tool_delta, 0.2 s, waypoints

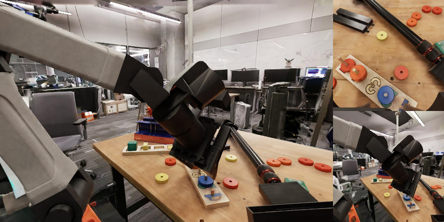R 75 215 343, 51 69 50, 69 1 -72, 58. Camera 276, -1 21 98, 100 3 0

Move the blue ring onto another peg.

R498498508500502498499
